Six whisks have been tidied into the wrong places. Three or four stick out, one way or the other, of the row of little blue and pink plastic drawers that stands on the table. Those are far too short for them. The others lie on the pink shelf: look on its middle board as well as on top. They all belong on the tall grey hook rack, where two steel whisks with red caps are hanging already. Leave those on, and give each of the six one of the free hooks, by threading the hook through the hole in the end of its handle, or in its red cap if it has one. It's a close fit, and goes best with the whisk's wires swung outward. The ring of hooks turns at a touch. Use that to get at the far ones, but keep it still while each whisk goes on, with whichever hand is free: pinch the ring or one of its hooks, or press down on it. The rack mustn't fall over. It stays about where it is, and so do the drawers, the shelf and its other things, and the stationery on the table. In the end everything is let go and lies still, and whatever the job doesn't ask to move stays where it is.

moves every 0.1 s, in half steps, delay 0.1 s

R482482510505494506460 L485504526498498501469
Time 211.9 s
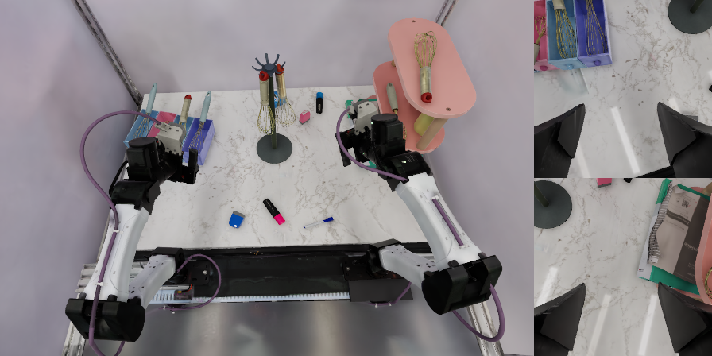C561 R561681382484557580593482532085 L435683372522556580595507469085

R463464518510486512460 L471508553497494503469
R448446528517482517460 L459508576498492504478
R449442529518482516477 L468496571503496503500
R441420536525480521482 L468474578513500503500
R435410538528478524492 L465458583520500502500
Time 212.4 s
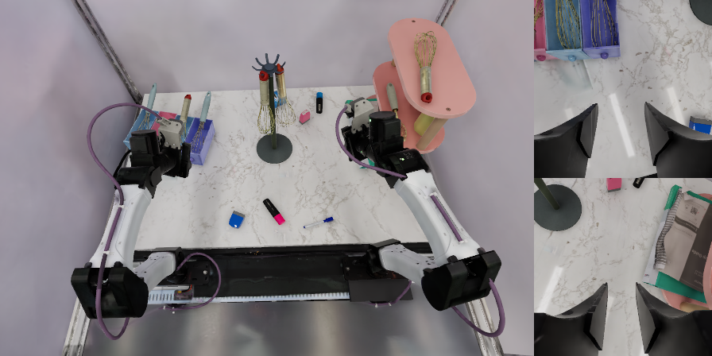C561 R557680383477556579592485537029 L430692378517566574596505474054

R428402541529476528500 L457456598521500503500
R438414535526480525500 L467464582518502503500
R437412534524478526500 L468470581518504503500
R434410534526478528500 L466466585520504502500
R427398537529474528500 L457466598520502502500
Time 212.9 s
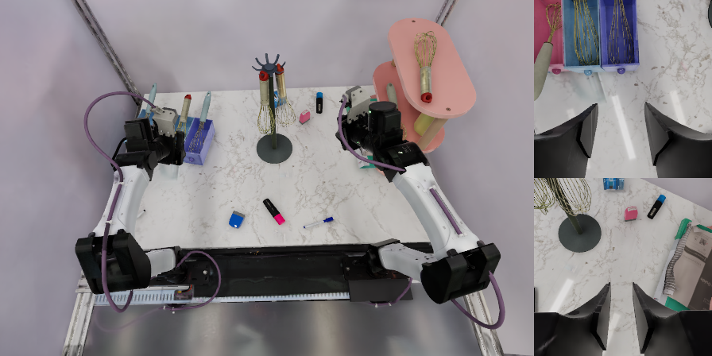C561 R549672388464547581589491545025 L423692390515565575597505476054

R437410531526478525500 L464468582520502502500
R438406528526478525500 L464470582520504502500
R436404527527476527500 L464468585523506502500
R429394530527472530500 L453468601524504501500
R439406524526476525500 L462470583523504502500
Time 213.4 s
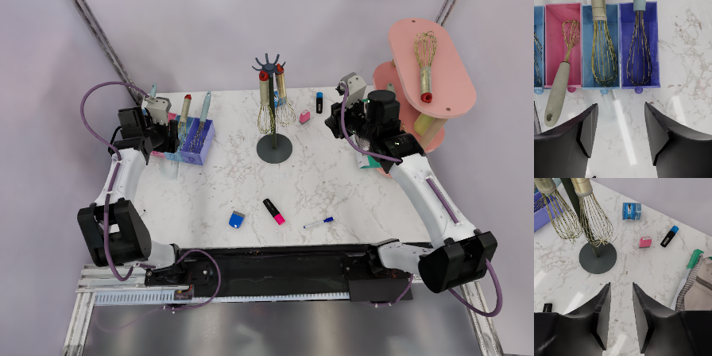C561 R540663394451535580584496554025 L416694403514563576597505478054

R439404524526476525500 L463470580523506502500
R440402521526474525500 L461466584524506504500
R432394525529472528500 L452466599527506504500
R444406520525476524500 L459470583524506504500
R443408516525476524500 L461474579524506504500
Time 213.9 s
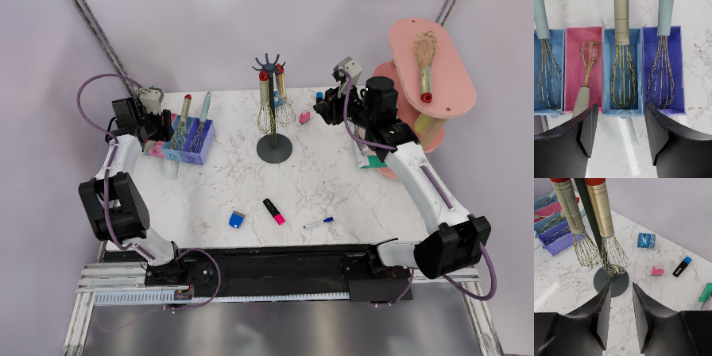C561 R532654399439524576578500562025 L409696414514560578597505478054

R443406516525476524500 L458470581527508504500
R437398521526474525500 L450468596529508504500
R449410514523478522500 L457470580527506504500
R450426515520482517500 L458474578527506504500
R450438515516486513500 L458472581528508506500
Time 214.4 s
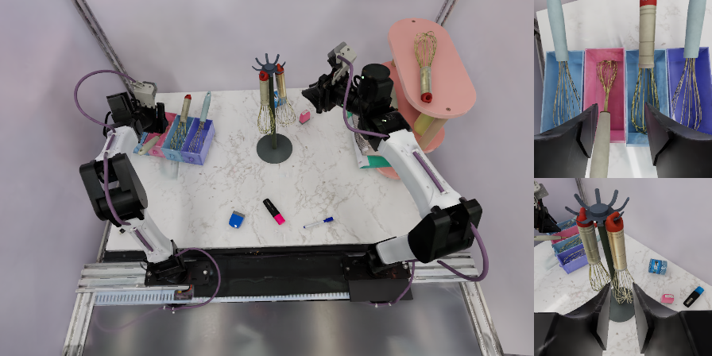C561 R523645404429511570570502571025 L401701427515556582597506478054

R444442523515488511500 L448468597532508507500
R456450518513492510500 L454470579528506506500
R474456509510494510500 L455474574528506506500
R487456500509498508500 L454474577529508507500
R493452498512498508500 L449470589532508507500
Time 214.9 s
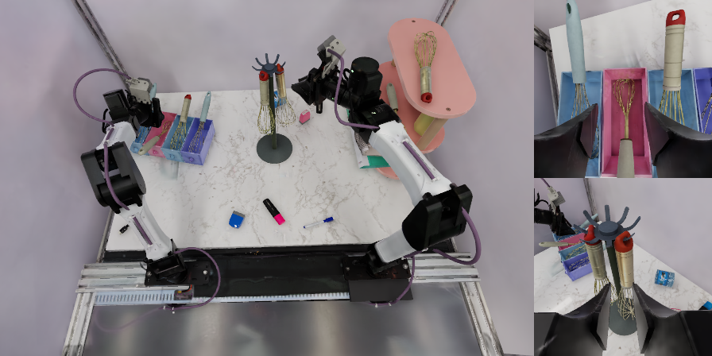C561 R516643408426508566567503575025 L394704439516549586597508477054

R493452498512498508500 L455472574529506507500
R493458498511498507500 L460474562526506507500
R493462498511498507500 L466468554526506507500
R493472498507498505500 L466460556526506507500
R496488498 L468464550525504505500
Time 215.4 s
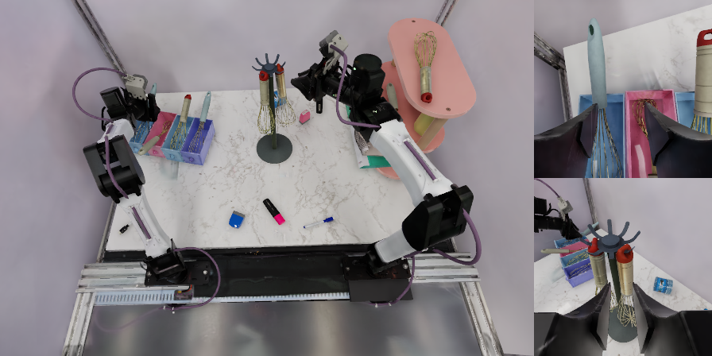C561 R516638408425503566566501575025 L387706450517542589597510477054

L472468541522502505500
L477470535519502505500
R500506500 L478466533519502505500
R500506500 L478464533518502503500
R500506500 L477466532518502503500
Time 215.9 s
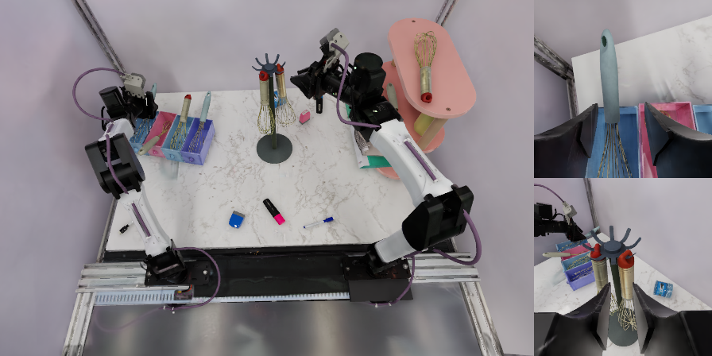C561 R515637408425501566566501575025 L384707455517537591596513477054

R500506500 L477468529517502504500
R500506500 L481470524515502503500
R500506500 L485468520514502501500
R500506500 L487464516513502503500
R500506500 L489462515513502503500
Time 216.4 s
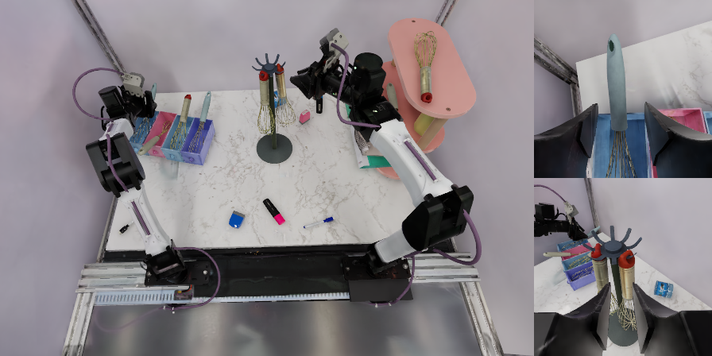C561 R515637408425501566566501575025 L382708457517535592596514477054

R500506500 L490464513513502503500
R500506500 L490466513513502503500
R500506500 L490470510511502501500
R501506502 L494480508508500501500
R500506500 L498492504
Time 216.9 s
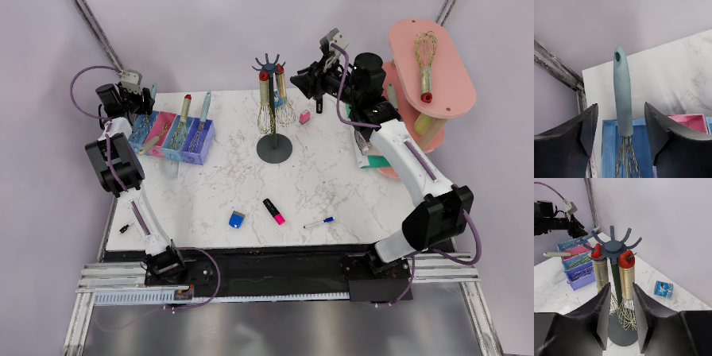C561 R515637408425501566566501575025 L381704459517531594596516477054

R500504500
R500504500 L503504500
R500504500 L503506500
R500504500 L502506499
L502506499
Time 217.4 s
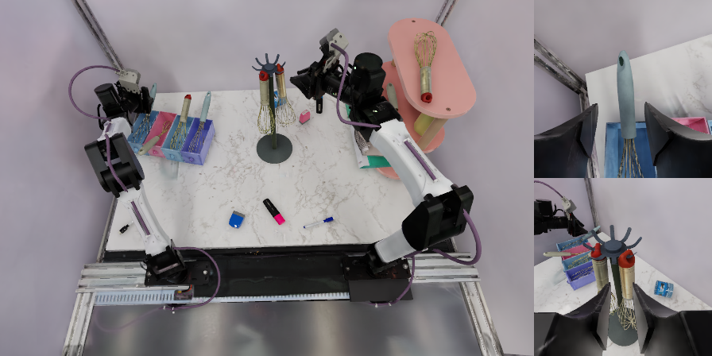C561 R515637408425501566566501575025 L380703459517529594596516478054

L502502499
L502502499
L502502499
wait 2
R481500508499494498500 L500508497495502491500
R460496515499490498500 L497514497493502482500
R450494521499486498500 L496520495490502475500
R448486519502486499500 L492524494489502471500
R462480513503490500500 L490524490487502469500
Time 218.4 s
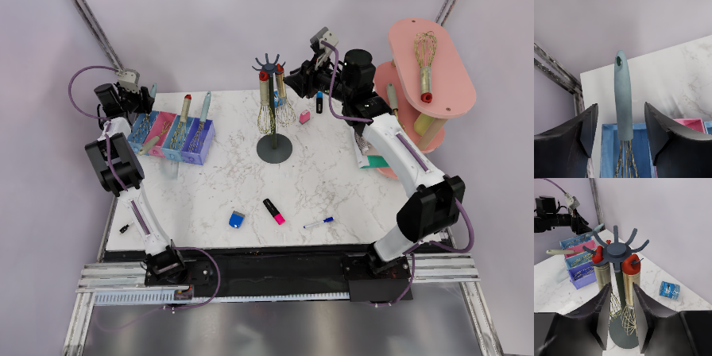C561 R510639410423504563563503577025 L381704460519529594597512477054

R469476513506492501500 L490522490488502466500
R481476505507494502500 L495520494489502471500
R491478502507496502500 L502520496490504472500
R497480500506498501500 L507520499492504481500
R499480498506498501500 L513520503494504487500
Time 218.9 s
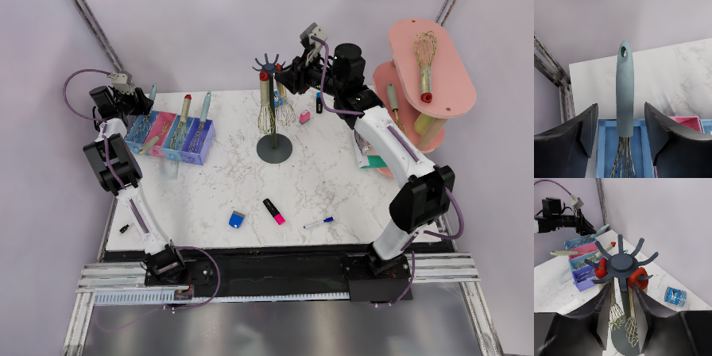C561 R505639413420505560560503580025 L379708460525530592597493476054

R499480498506498501500 L512526508494504492500
R500482497 L514526514495504494500
R500488497 L513522515497504497500
R499494498503500500481 L512522511495504497500
R500498500501500502481 L516518510496506498500
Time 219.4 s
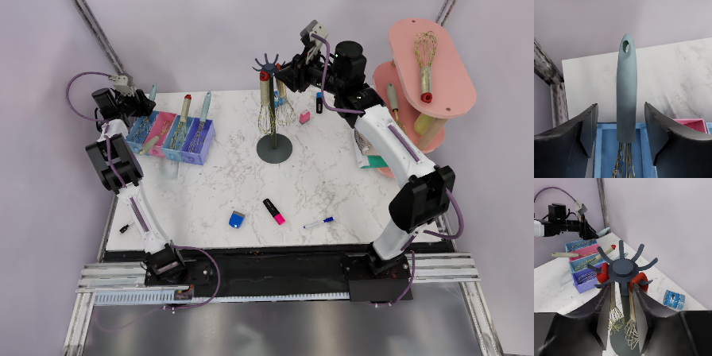C561 R504637413419503559559502581022 L379713461526531591596489476054

R500498500500500500488 L516514513499506498500
L519516510499506498500
L519518510496506498500
L515512509
R500500500498500501507 L514502507
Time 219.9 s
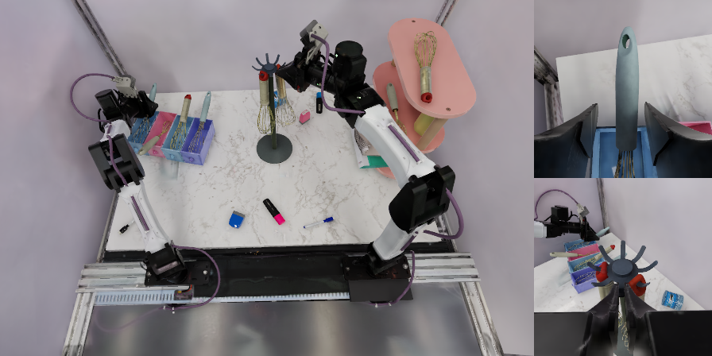C561 R504637413419503559559501581006 L380716463527532591596488475054

L511500501
L511500501
R500502500 L511500501
R500506500 L510500500
R500506500 L510502500499502498460
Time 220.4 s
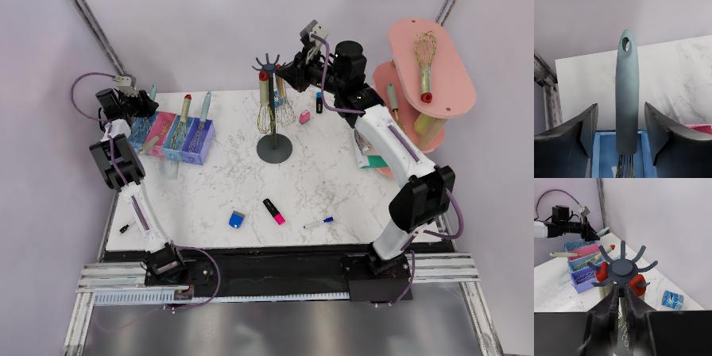C561 R504637413419503559559501581006 L380716464528532591596488475054

R500506500 L509504498499502498460
R500506500 L506504498500500500460
R500506500 L503504497500500500477
R500506500 L503504497500500500477
R500506500 L503504497500500500477
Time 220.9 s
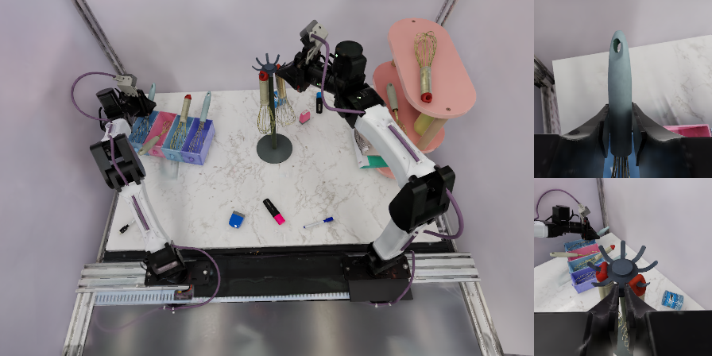C561 R504637413419503559559501581006 L381716464529532590596488474024

R500508500 L503504497
R500508500 L502504499
R502506499 L502504499
R502506499 L502504499
R502506499 L502504499
R502506499 L502504499
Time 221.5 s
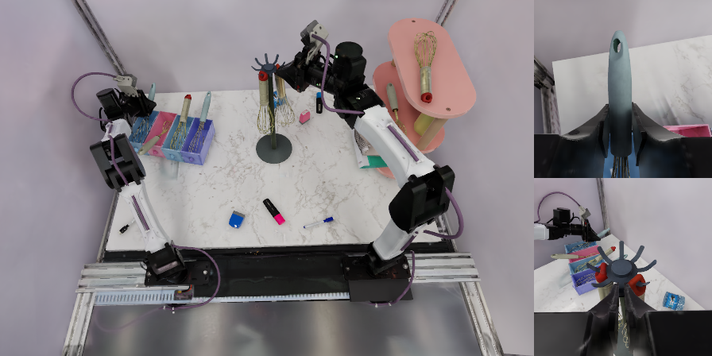C561 R504637413419502559559502581006 L381716464529531590596488473024

R503506497 L500504497
R502506499 L502504499
R502506499 L500504497
R502506499 L500504497
R502506499 L502504499
R502506499 L500504497
R502506499 L500504497
R502506499499494498500 L503480503
R503506500499488498500 L503458510
R503506500499482498500 L503430510
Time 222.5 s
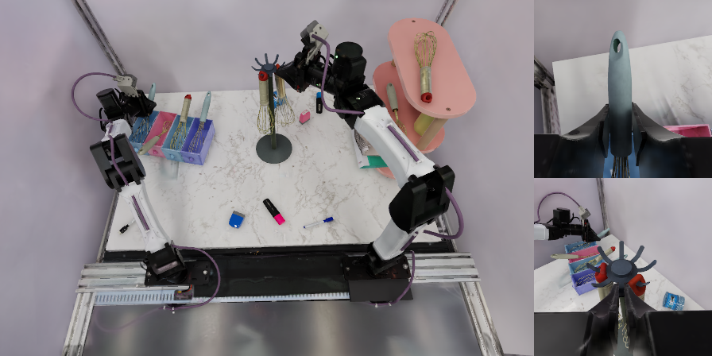C561 R504637413419502559559501581006 L381716464529531590596488473024

R501506502499476498500 L502400509
R499506506499476498500 L492388509
R499506511497474500500 L488370505508498504490
R499506511497474500500 L493354501509498505490
R498504510497474500500 L497348500512500505490
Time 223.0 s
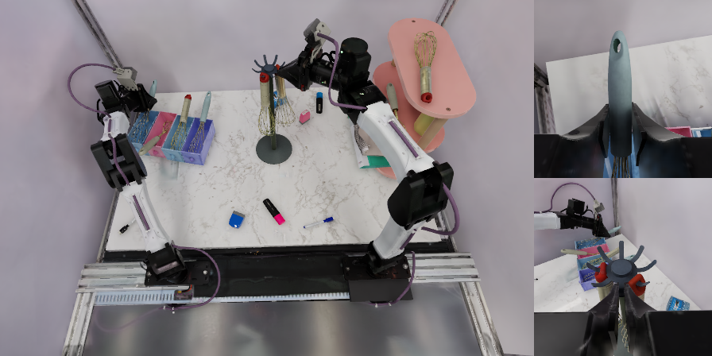C561 R505637413413501549549501587006 L383710464531537587595484474024

R499504508496474498500 L518346490515502509490
R499504508496474498500 L539348481515506511490
R499504508499472498500 L554350474516508513490
R499504508499474498500 L561358470517508514490
R499504508499474498500 L559376467518508516490
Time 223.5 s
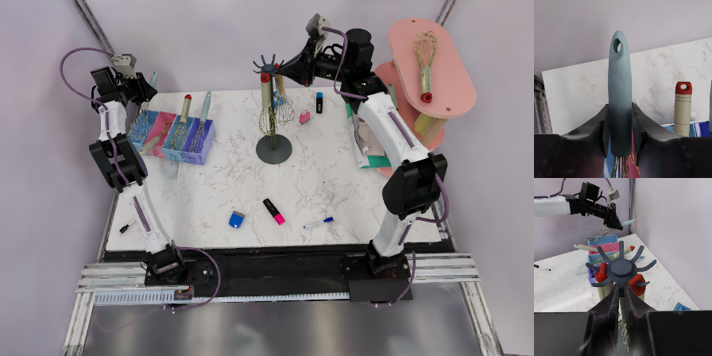C561 R505637414407502536536502593006 L391696461534539586594484470024

R499504508499474498500 L556390467518506516490
R498504507499480498500 L533406478518504516490
R498504507500480500500 L532404479521502516490
R498504507500482500500 L536398478524504516490
R499504508498478501500 L545396470524504516490
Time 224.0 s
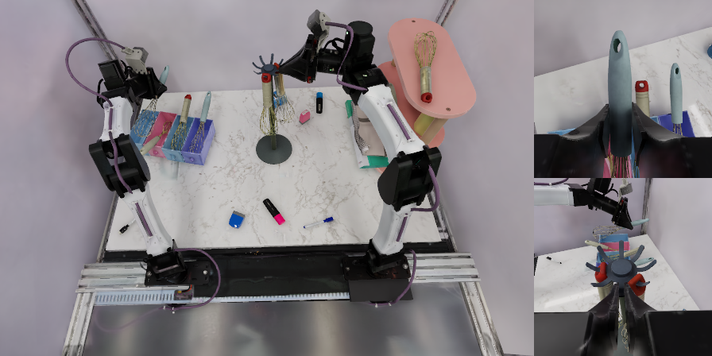C561 R505637415403502524525502597006 L404687454537541583593487465024

R498504507498482501500 L534392482527504517490
R498504507500484500500 L537384482531504516490
R498504507499486498500 L537388479531504516490
R498504507499484498500 L544394472530504514490
R498504507499486498500 L533398483530502514490
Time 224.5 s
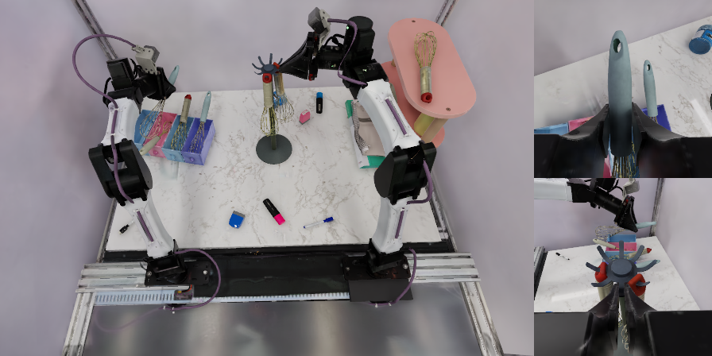C561 R505637416401502515515502599006 L415681447539541582591491461024

R498504507500492500500 L536390484534502513490
R499504506 L537388482537502513490
R499504506 L542390473537502513490
R499502506 L533394483536502512490
R498504504 L534386482539502512490
